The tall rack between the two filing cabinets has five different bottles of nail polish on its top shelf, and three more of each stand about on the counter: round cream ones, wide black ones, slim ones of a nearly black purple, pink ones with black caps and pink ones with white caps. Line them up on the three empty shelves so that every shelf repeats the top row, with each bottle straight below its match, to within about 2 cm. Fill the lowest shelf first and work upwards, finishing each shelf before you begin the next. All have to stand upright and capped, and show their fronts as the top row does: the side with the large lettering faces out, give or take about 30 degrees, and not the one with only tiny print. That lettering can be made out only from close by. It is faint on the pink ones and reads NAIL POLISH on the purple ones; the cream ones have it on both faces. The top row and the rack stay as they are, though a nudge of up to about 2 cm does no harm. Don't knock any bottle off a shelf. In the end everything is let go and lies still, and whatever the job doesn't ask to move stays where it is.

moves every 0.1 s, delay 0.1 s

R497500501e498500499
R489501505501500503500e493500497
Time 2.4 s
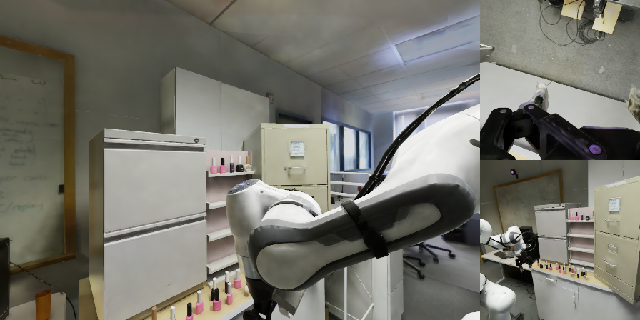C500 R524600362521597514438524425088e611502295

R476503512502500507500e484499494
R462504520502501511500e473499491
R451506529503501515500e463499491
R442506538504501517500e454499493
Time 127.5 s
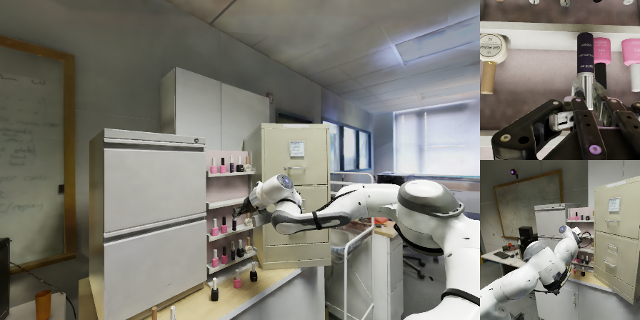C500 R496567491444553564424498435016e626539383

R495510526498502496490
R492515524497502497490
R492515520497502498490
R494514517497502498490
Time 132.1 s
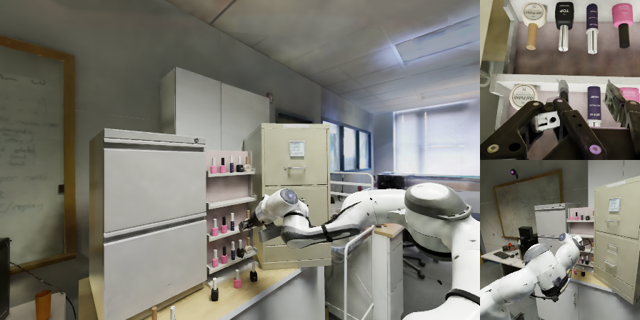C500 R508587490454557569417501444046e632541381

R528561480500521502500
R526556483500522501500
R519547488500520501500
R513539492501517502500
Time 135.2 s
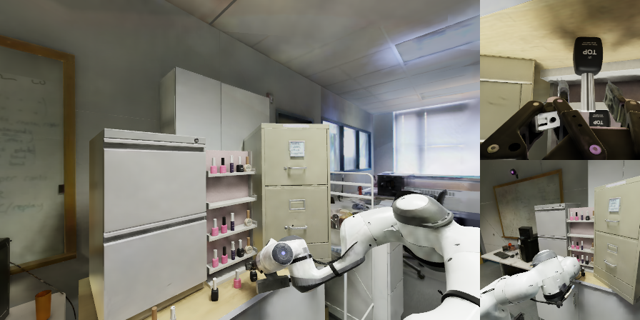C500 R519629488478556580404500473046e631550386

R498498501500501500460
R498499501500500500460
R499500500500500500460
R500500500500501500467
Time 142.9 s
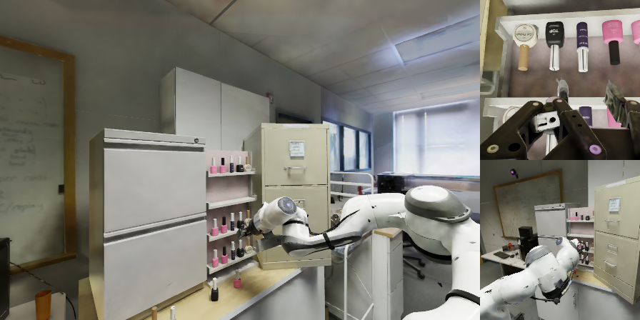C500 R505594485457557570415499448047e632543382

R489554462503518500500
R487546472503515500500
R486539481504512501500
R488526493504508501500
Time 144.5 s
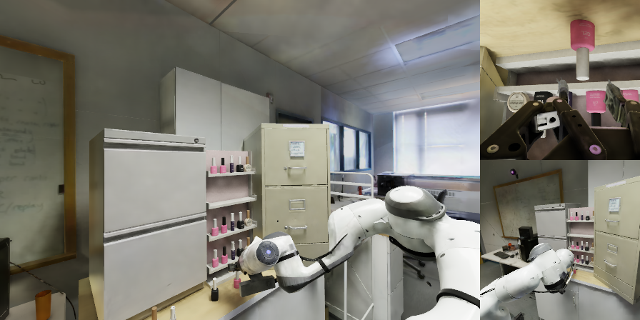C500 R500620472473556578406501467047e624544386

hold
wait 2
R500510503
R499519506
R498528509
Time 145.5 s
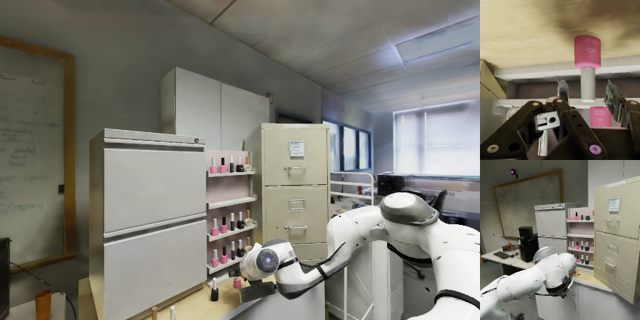C500 R500628475473556578406500467047e623549389

R497503502
R499502502500500499460
R499503501500500499460
R499503500500500499460
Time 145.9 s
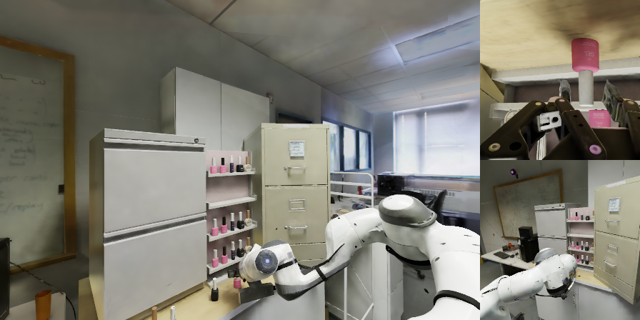C500 R499629475472556578406499467038e623551390

R500503500500500499467
R500502500500500500476
R501501500500500500484
R501490500500500500484
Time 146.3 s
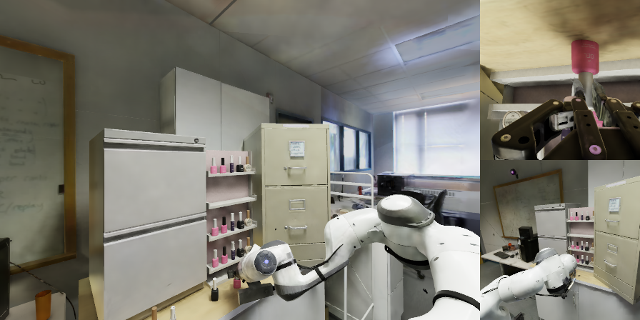C500 R498630475473556578406500467016e622551390

R501479500500500500484
R498457500
R496436499
R495418498500497499490
R496409497500495498490
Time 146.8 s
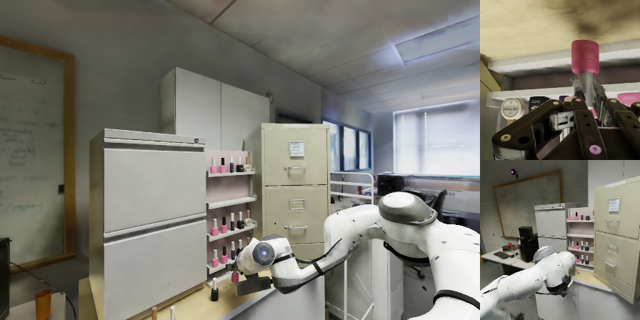C500 R496620476472556578405498468016e622547389

R497407497500492497490
R496409497500490497490
R496410498500488498490
R495411499501486498490
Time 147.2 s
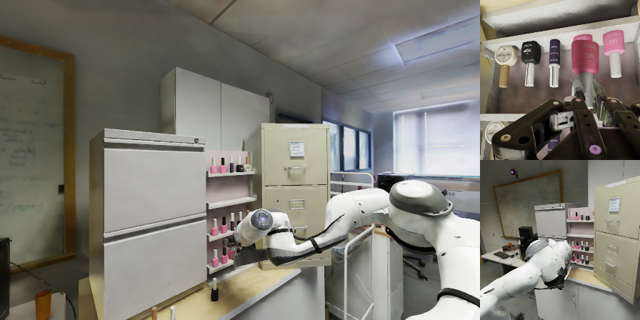C500 R492594475468556576407498462016e623539384

R495412500501485498490
R495412502501484499490
R495411503501483499490
R494411503501482499490
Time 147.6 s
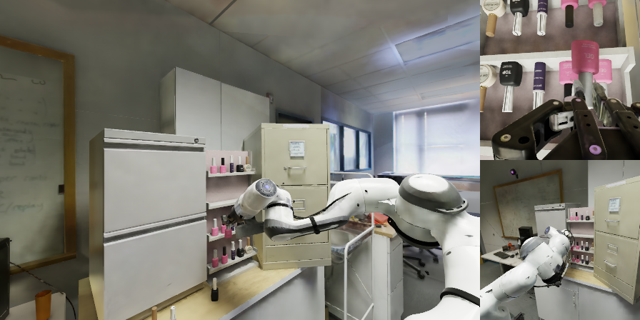C500 R488570475459557571413499451016e624534381

R494416505501481500490
R494422506501481501490
R492434508500481501490
R491445510500482501490
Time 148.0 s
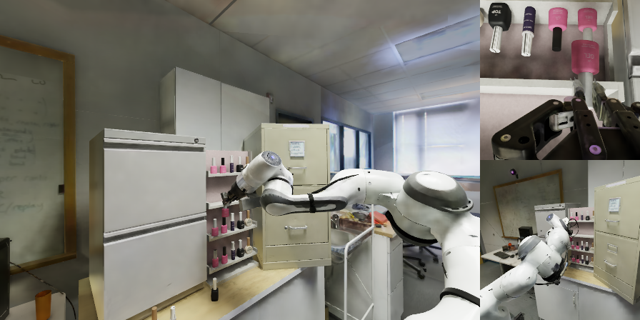C500 R485546474449557565422501437016e623533380

R490459513499483501490
R490468515499484501490
R489479517499485501490
R489487519499485501490
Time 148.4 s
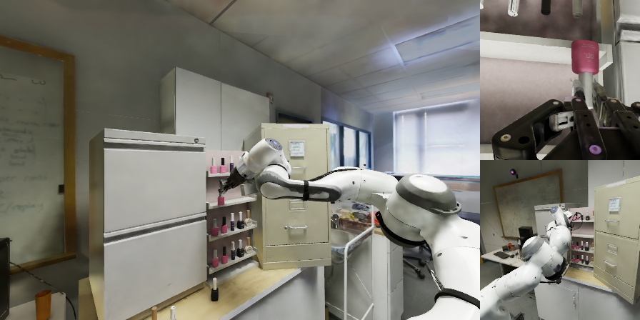C500 R480535476440556557432501427016e618536384

R490494520499488501490
R491499521499490501490
R492502521499493501490
R494504520499494500490
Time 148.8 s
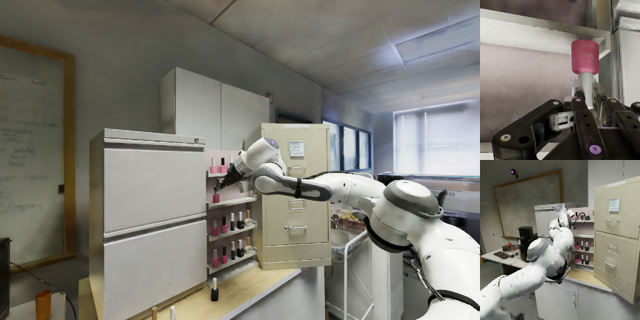C500 R474534479434556550439500420016e612540388

R497503519499496500490
R499502518499497500490
R504500516
R507498514
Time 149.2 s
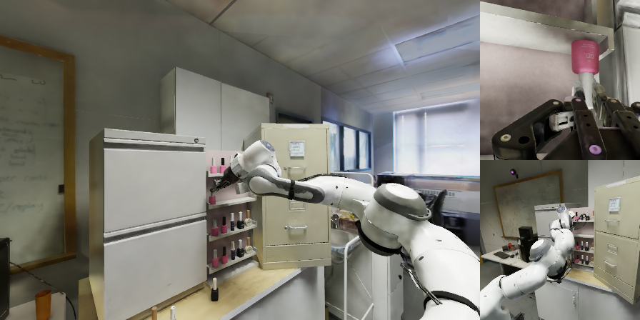C500 R469536481433556548442500419016e608542390

R510497512
R512497511
R512498511
R512498510
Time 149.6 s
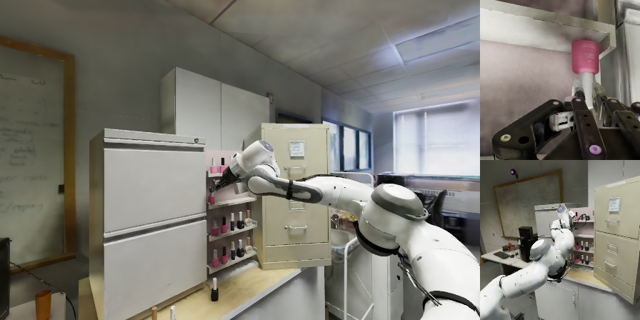C500 R469536482433556548442500419016e606543390

R511499509
R508499505
R504499501
R502499498
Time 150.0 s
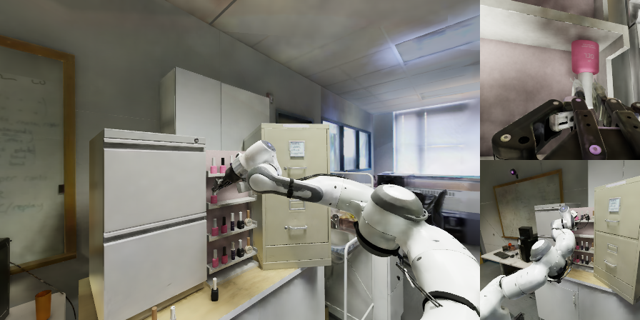C500 R471536485432556547442500418016e607543391

R501499497
R501500497
R501500498
R501501498
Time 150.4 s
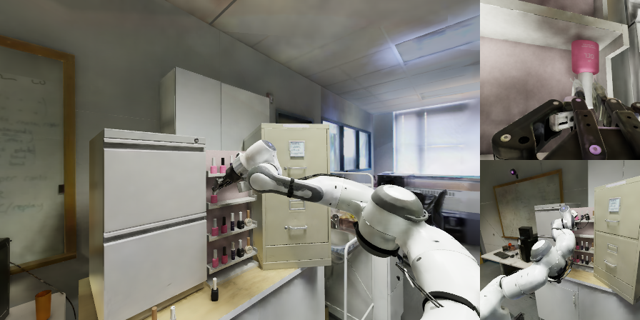C500 R471535485432556547443499418016e607544391

R501502499
R501502499
R501502499
hold
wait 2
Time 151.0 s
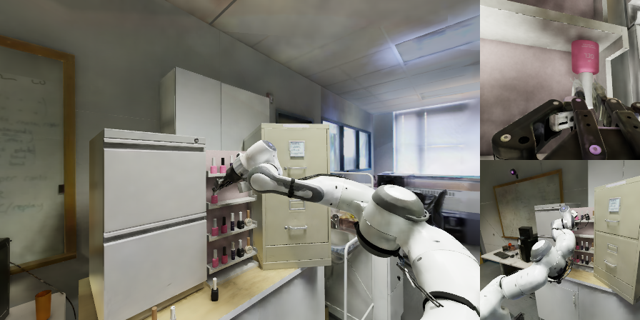C500 R472536484432557547443500418016e607544391

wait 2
R499502500
R499506500
R499507500
R500507501
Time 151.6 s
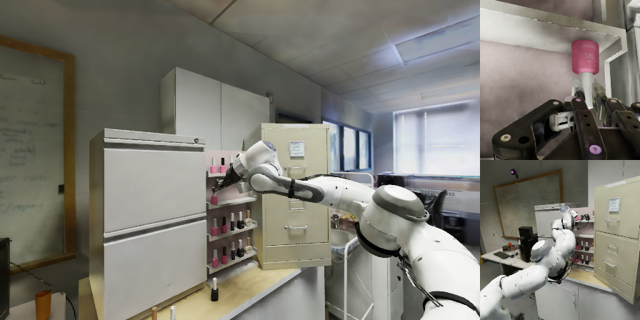C500 R472537484432557546443500418016e607544391

R500504502501501501530
R500503502501501501530
R500503502501501501529
R499502503501501501520
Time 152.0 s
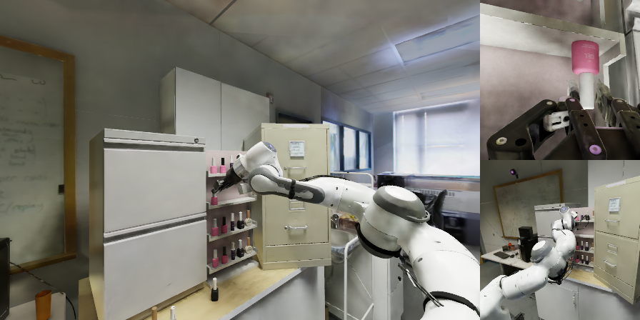C500 R472538484432557546444499417030e608544391

R499501503501501501511
R498501503
R503500500
R507498497
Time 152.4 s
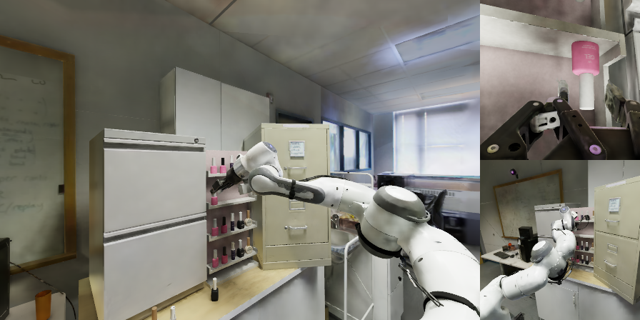C500 R472538484432557546444499417046e609544391

R512497494
R516495492
R519497484
R521501477
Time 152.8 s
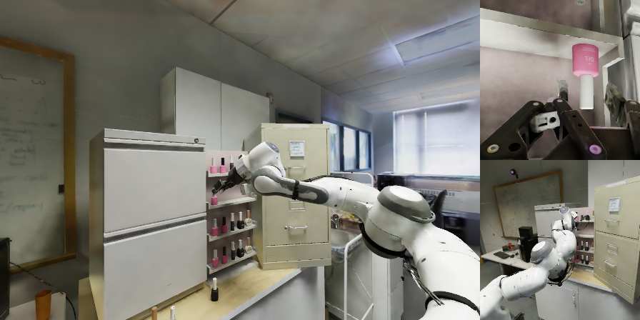C500 R474537482431556546444500417046e612544390

R514516464
R508530455501501501500
R496545448
R488555444501500502500
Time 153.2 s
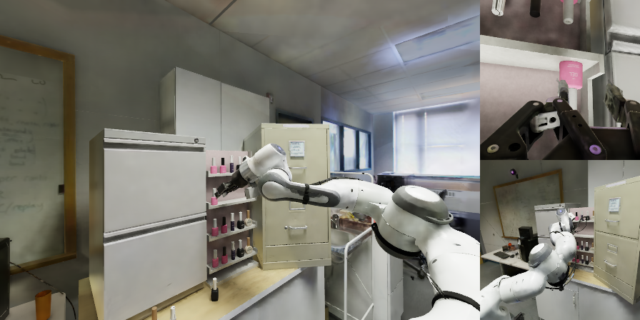C500 R478541473431556546444500417046e620544388

R482561444501499502500
R479562445501498502500
R477561447501497502500
R476559448501497502500
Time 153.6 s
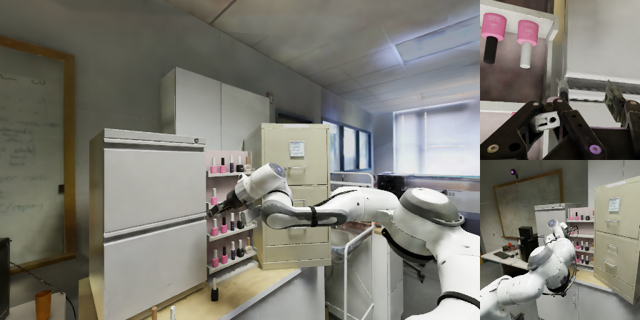C500 R472560457430555546445500416046e626546386

R476557450501497503500
R475555451501496503500
R472554451501495503500
R469554451501493503500
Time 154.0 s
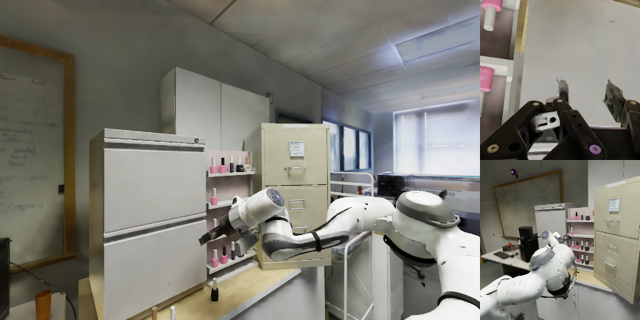C500 R466580441428554543449500414046e626549388

R467554451501492503500
R466554452501491504500
R466552456501490504500
R467550460500489504500
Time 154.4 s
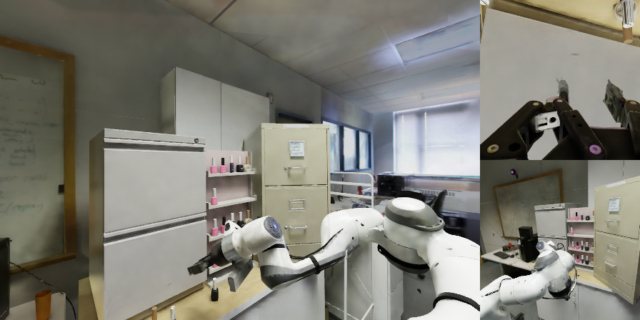C500 R458598426424553538456501410046e622555391

R470544469500490504500
R473538477500491503500
R476527488500494503500
R479519497501496503500
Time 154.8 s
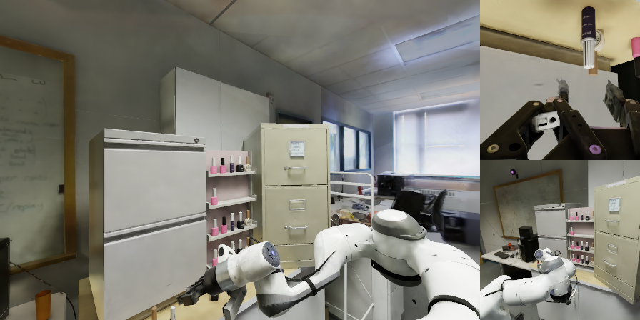C500 R453614415420552529466500406046e618564395

R482508503502498503500
R485501505502499502500e486502504
R488497505e488497502
R489496504
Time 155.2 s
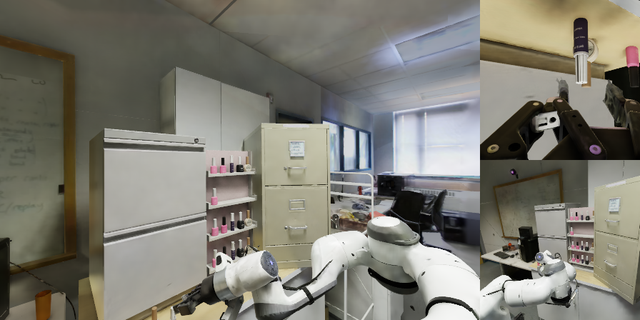C500 R450618413419552527467498405046e616569397

R490495504
R490496504
R491497504
R494498503
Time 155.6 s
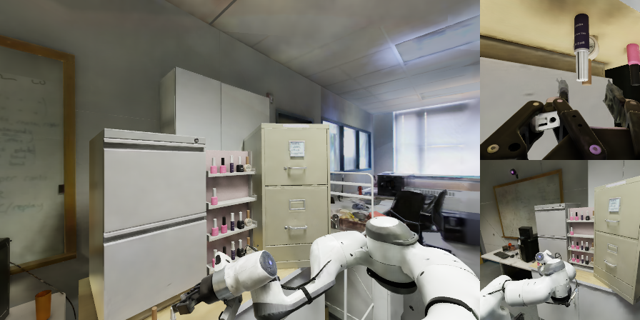C500 R449618414418551527468499405046e615570397

R497499502
hold
R503500501
R503501501
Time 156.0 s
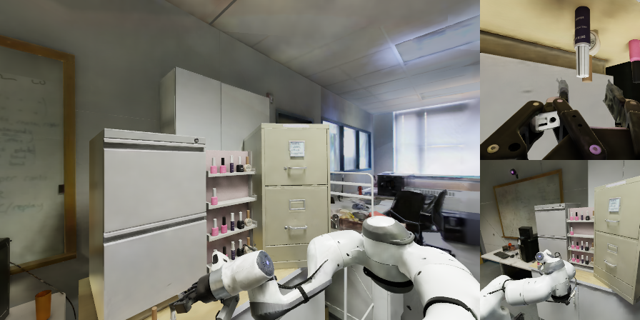C500 R447617414418550527468499405046e613569397

R503501500
R503501499
R502500499
R502500498
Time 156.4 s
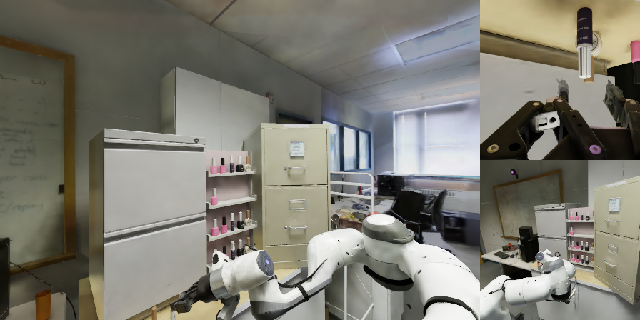C500 R447617415418550528468500405046e613568397

R501500498
R501500498
R501500498
R501500498
R501500499
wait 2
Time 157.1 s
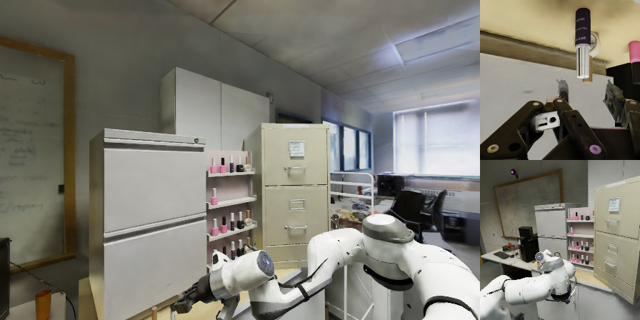C500 R447617414418550528468500405046e613568397

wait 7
R496510501
R493519502
R489529503
R485535504
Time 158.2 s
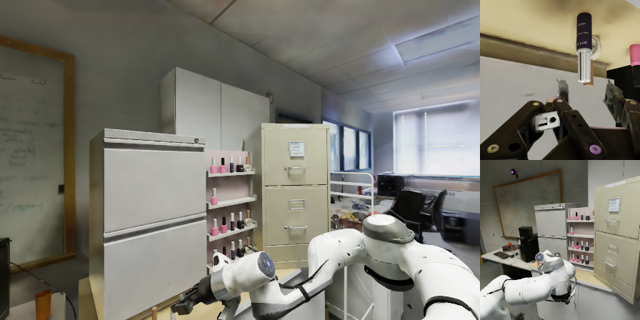C500 R448619415418551528468500405046e613568397

R484527504e481518505
R484517503e483512504
R486508502
R488502502
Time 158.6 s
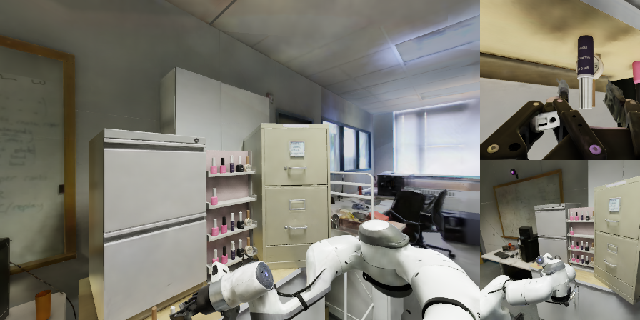C500 R447627415419551528467500405046e611572398

R490501501500499502460
R491502501500499501460
R492502500500499501460
R494503500500499501467
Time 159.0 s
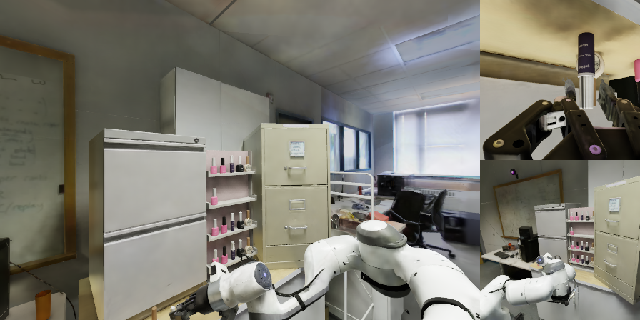C500 R445627416418551528467500405028e610573398

R497502500500500501477e495497500
R499502500500500500484e498497500
R503490502500500500484
R505479503500500499484
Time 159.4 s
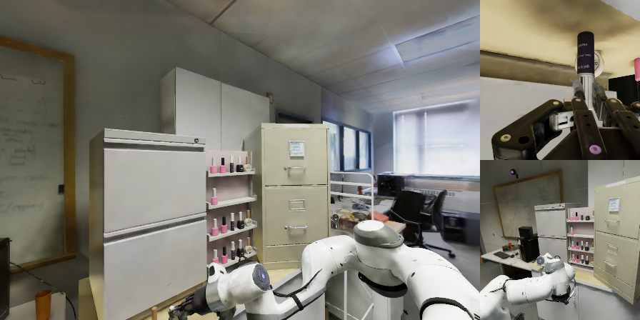C500 R444627416418550528468500405016e608572399

R514459512
R523441521500501499490
R535427533502504498490
R545424540503506497490
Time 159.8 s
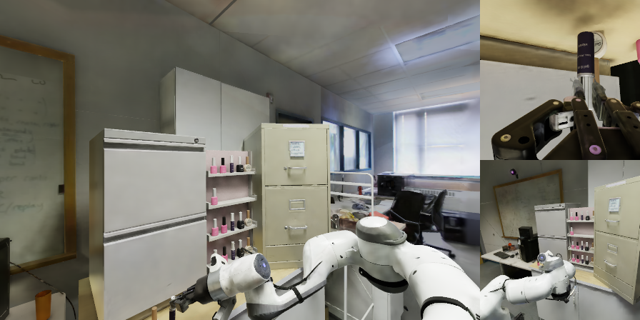C500 R445617419416548527467496406016e610568397

R550427540504508495490
R553432537503510494490
R553436535503512493490
R553439535502513493490
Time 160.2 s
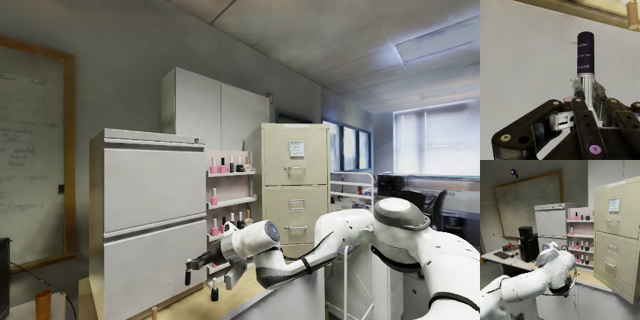C500 R455593433418546534459495409016e618552392

R552442535502515493490
R553445537502517492490
R552447537501519492490
R552449538501520492490
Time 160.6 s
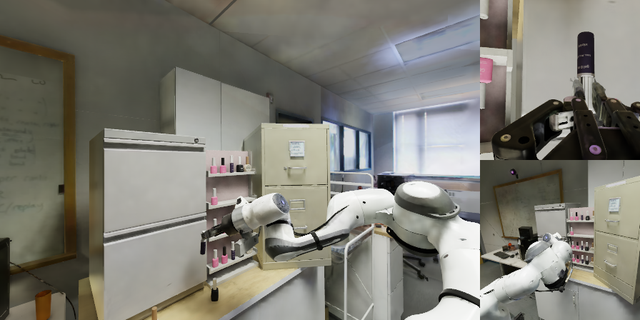C500 R467571446424546546446495416016e625539383

R551449538501521492490
R551448541501523492490
R551447543500525493490
R550446544499526494490
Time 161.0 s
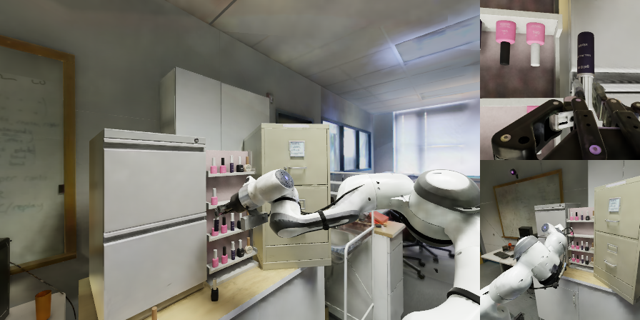C500 R480553457435547560431496427016e629531375

R549446545499528494490
R548447546499529494490
R543453545499528495490
R538458544498527495490
